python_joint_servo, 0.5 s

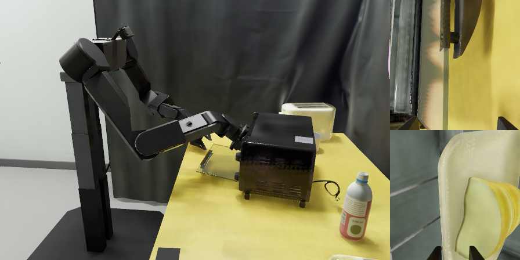R joints -40 12 35 -74 34 37 49, 624 -129 98, 82 -12 -55, 55 -8 83, 17. L joints 17 -30 -46 99 -42 -21 -2, 420 36 49, 63 -70 -35, -43 7 -90, 50. Camera 504 -1269 589, -10 93 -34, 99 10 0
right.servo_j([-0.691, 0.204, 0.615, -1.294, 0.598, 0.640, 0.855])
right.gripper.move(0.017)
left.servo_j([0.299, -0.516, -0.808, 1.726, -0.736, -0.359, -0.034])
left.gripper.move(0.050)

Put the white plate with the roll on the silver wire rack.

right.servo_j([-0.666, 0.212, 0.600, -1.366, 0.581, 0.687, 0.906])
right.gripper.move(0.026)
